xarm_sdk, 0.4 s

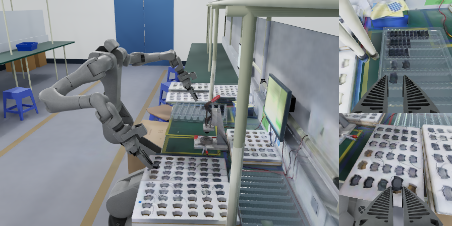R 309 -503 82, 56 9 -83, 17 -99 1, 25. L 509 530 106, 50 -4 -86, -9 -100 0, 39. Camera 539 -1765 818, -10 93 -34, 99 11 0
right.set_servo_cartesian([308.7, -502.7, 81.8, 179.6, -34.2, 10.2])
right.set_gripper_position(178)
left.set_servo_cartesian([508.7, 530.2, 105.6, -179.8, -30.1, -5.2])
left.set_gripper_position(277)

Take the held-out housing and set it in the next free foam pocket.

right.set_servo_cartesian([306.5, -504.2, 76.8, 179.7, -34.2, 9.6])
right.set_gripper_position(149)
left.set_servo_cartesian([510.1, 535.5, 104.5, -179.9, -30.4, -5.1])
left.set_gripper_position(280)
